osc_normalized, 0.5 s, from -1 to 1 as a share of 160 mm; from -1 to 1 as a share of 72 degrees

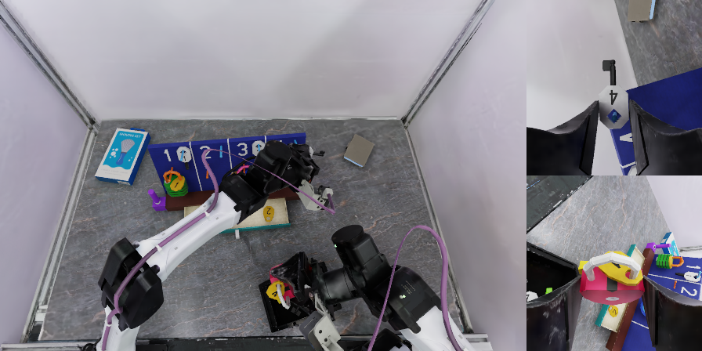R 140 -74 225, -17 87 -47, 57 47 68, 66. L 459 -142 222, 51 -75 -42, -37 25 -90, 34. Camera 56 -23 877, 47 -2 -88, -2 -100 1

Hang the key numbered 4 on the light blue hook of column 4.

[0.000, 0.000, 0.002, 0.000, 0.000, 0.000, 0.43, 0.090, 0.015, -0.033, -0.001, -0.003, 0.002, 1.00]
